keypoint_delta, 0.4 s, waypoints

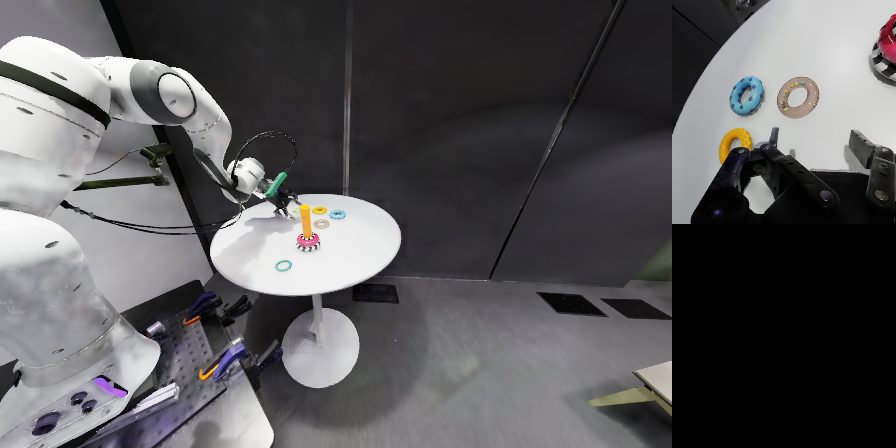R -186 414 863, 75 66 8, -35 49 -80, 75. Camera 498, 0 49 87, 100 1 0

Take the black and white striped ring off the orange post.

R484489434502505486524467471
